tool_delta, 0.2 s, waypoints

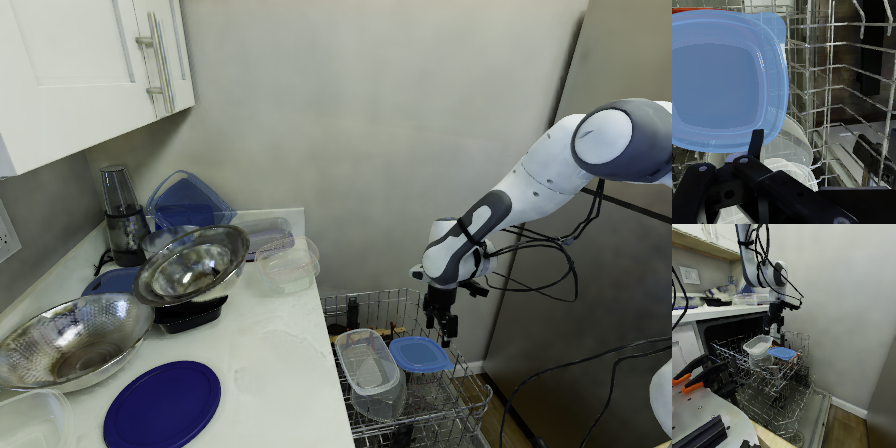R 299 669 702, 1 98 -18, 17 -18 -97, 88. Camera 551, 1 42 91, 100 -2 0

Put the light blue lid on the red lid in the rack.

R500505495499499500499
